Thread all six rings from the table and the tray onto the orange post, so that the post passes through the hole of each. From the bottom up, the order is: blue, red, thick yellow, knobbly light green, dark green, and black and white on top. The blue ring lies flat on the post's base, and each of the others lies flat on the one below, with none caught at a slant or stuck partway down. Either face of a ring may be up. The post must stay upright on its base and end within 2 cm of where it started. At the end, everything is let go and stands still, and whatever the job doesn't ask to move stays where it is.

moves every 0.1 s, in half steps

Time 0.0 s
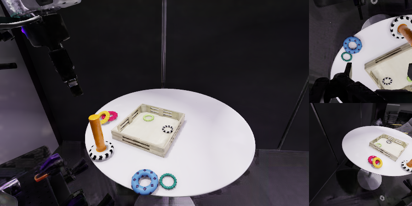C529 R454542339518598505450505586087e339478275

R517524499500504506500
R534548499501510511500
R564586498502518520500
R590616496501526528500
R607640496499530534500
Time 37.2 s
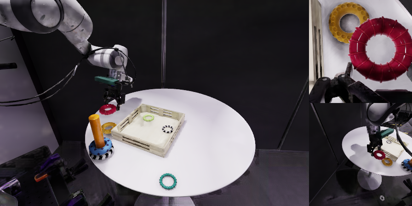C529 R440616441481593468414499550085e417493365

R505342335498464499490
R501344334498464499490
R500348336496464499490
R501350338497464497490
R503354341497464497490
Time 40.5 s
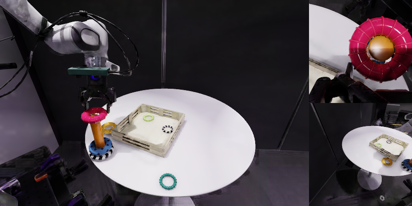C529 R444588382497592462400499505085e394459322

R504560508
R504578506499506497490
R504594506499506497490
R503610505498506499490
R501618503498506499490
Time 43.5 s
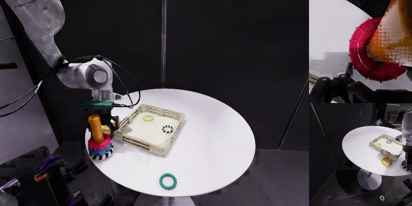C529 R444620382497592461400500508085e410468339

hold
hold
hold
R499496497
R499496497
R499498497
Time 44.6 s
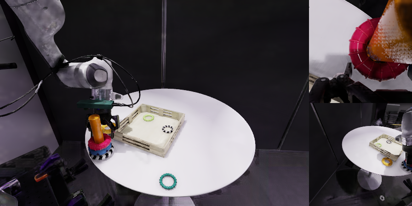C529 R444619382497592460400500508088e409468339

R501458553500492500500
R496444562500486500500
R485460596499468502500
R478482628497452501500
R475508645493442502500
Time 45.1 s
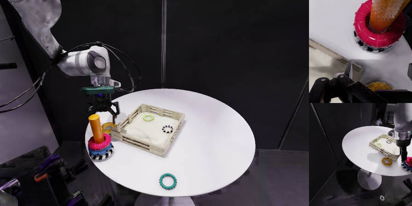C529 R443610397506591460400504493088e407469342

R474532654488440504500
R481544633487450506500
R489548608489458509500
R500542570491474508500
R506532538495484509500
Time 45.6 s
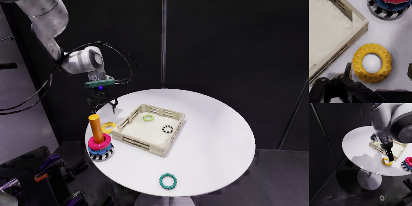C529 R439614417518589458406503467088e408477354

R506522519497490508500
R503514509497494508500
R503510505497494508500
R501512504497494508500
R499512504500496506500
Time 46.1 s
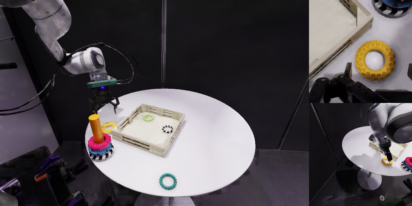C529 R440615419518589457407502464088e409479356

R497512501
R497508501
R497504503
R497500503
R497500503
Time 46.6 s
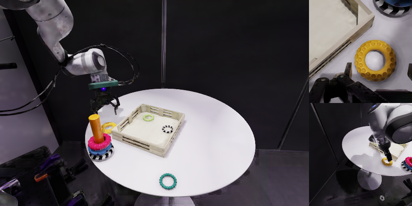C529 R441616419517589457407500463088e410480357

R495500503
hold
hold
hold
hold
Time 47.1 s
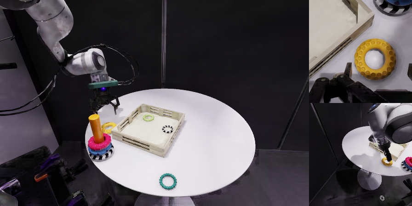C529 R440616420517589458407500463088e410480357

hold
hold
hold
R501500496
R499522497
R498544499
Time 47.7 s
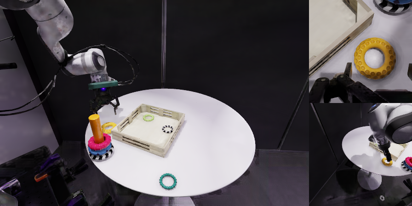C529 R440617420516589458407500463088e410481357

R499562497
R501572496
R507566492
R510556489
R514542490498500493500
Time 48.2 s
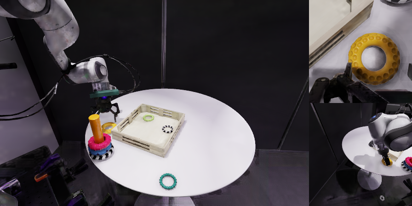C529 R439627418513590458407497464088e412485360

R515532492499500491500
R515526494499498491500
R513524494499498491500
R510520495498498493500
R510516495498498493500
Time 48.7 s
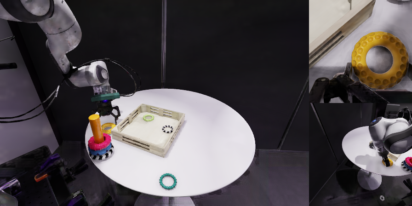C529 R439631417513590458407497464087e413487362

R509510497499498491500
R511506499499498491500
R511506499499498491500
R511506499499498491500
R508504501500498494500
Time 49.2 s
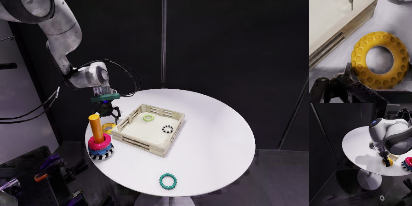C529 R440632417515589458407498464087e414487362

R504504501
hold
hold
hold
hold
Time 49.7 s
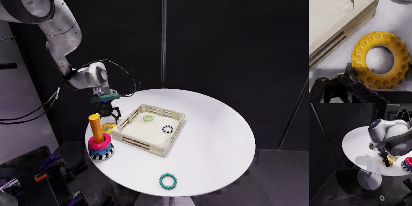C529 R441632417517589458407500463087e413488363

hold
R501498498500500500486
R501498498500500500486
R501498498500500500488
R499498497500500500492
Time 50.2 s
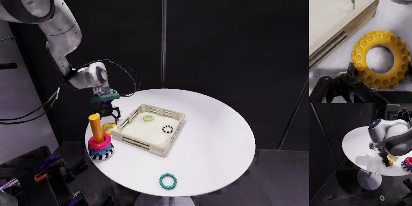C529 R441632417517589458407500463082e413487362

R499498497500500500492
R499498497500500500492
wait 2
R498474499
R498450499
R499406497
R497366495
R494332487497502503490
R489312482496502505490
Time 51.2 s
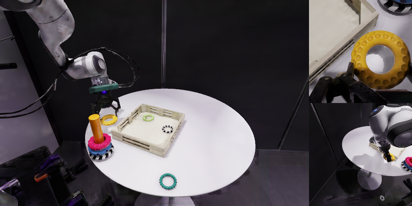C529 R442616418519589459407504464082e409480356

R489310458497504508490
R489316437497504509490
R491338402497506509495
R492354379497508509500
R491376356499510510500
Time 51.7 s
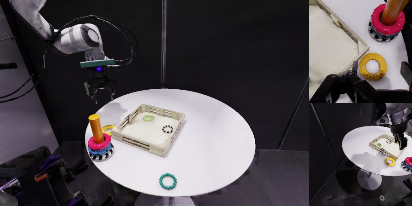C529 R444586408517589457405503469070e401466340

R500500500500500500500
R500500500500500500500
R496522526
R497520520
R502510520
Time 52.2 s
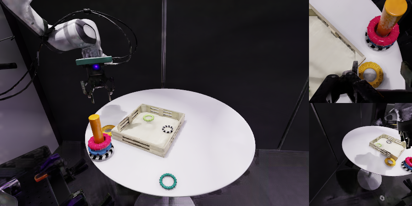C529 R443584403517589457405504470070e398463334

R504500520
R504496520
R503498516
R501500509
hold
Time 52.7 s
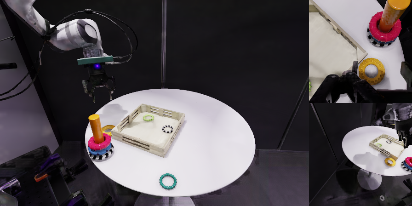C529 R444584406517589458405504469070e399464335

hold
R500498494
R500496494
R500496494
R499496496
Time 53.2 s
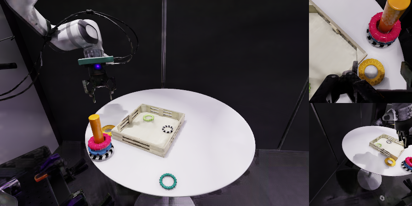C529 R444584406517589457405503470070e400464336

hold
hold
hold
R496522505500492500518
R494546511501486503518
R487590521501474503516
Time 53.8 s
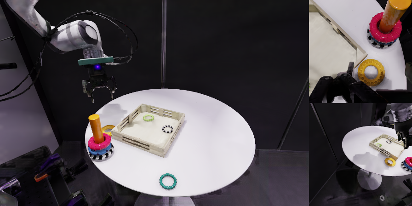C529 R444586406518588457406503467084e400465338

R483628532503464505506
R480650535500458506500
R477656537499456508500
R478632533499462508500
R482606528500468506500
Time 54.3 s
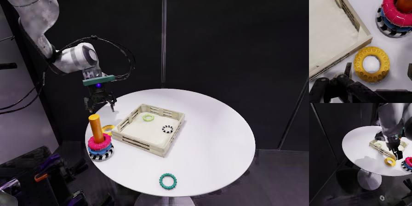C529 R441609411526588461415501448087e406472347

R490564522501478504500
R496532518503486505500
R501512517503490503500
R502506513503492503500
R501506511503492503500
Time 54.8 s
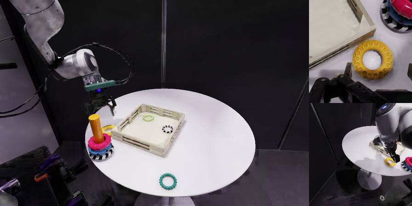C529 R440615412527588462418500443087e407475351

R499508508501494503500
R498508506
R499506502
R497506501
R498504499
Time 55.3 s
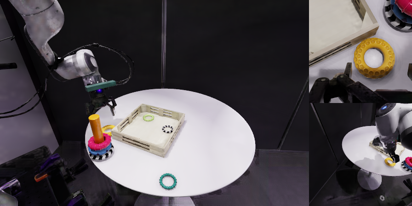C529 R440615413527589463419500441087e407475352

hold
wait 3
R498522499
R498546499
R501562496
R506570494
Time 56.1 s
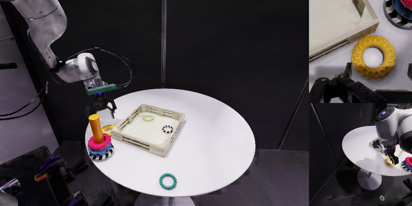C529 R439621413526589463420498440087e408477354

R511564491
R515554492
R515538494
R511528497502502494500
R511522499504502495500
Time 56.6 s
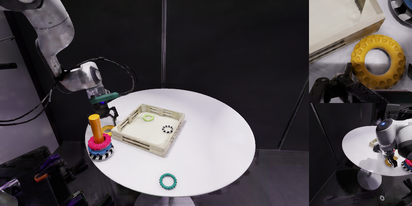C529 R441629410525589462420497440087e411481357

R508520501504502495500
R506514500502502494500
R504508499502502494500
R504506501502502494500
R504502501502502494500
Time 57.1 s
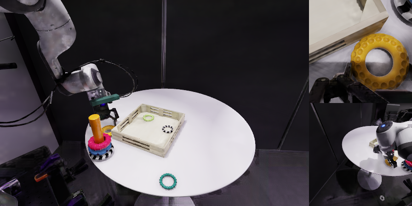C529 R442632410525589463420498440087e412482358

R504502501502502494500
R504502501502504494500
hold
hold
hold
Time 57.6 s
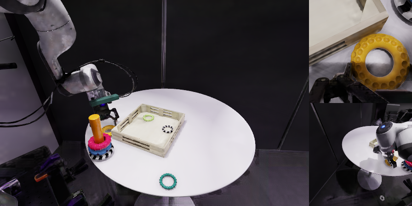C529 R442632410527589463419500441087e412482358

hold
hold
R500500500500500500486
R500500500500500500486
R500500500500500500488
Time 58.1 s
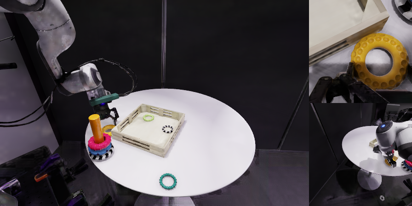C529 R442631411527589464419501441082e411482358

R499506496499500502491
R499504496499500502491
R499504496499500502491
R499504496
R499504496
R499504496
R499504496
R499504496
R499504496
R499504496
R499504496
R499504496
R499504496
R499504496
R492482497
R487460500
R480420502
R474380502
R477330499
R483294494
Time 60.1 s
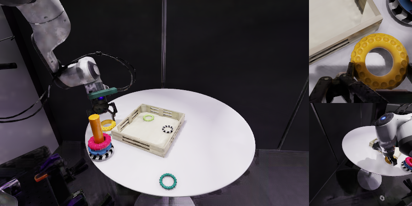C529 R440621413526589464419500442082e409477353

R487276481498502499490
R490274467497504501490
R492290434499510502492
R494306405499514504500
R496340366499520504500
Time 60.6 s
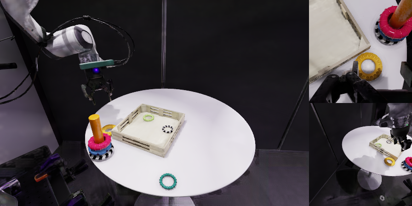C529 R442589410525589462416501446069e399465337

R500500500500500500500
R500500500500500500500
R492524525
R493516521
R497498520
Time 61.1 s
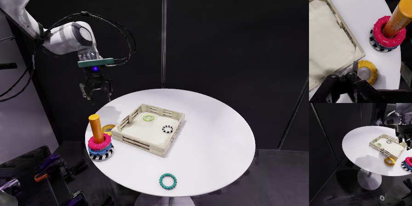C529 R443586404523589460414499449069e397462333

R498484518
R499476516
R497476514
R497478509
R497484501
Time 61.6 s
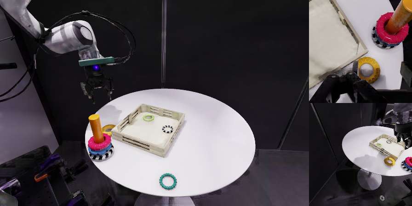C529 R443585407524589462414501448069e397463334

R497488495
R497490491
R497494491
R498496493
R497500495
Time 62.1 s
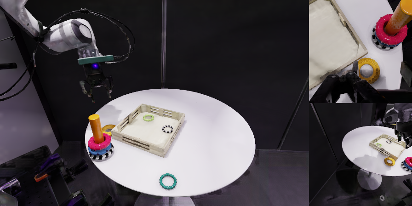C529 R443584406524589461414501449069e397462333

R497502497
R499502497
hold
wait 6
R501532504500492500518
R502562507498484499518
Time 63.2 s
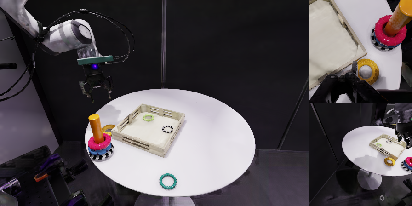C529 R443585405525589461415501447076e397463334

R503614516499472497516
R504658525496464499507
R503686528494460498500
R504696533494460500500
R502670532494466500500
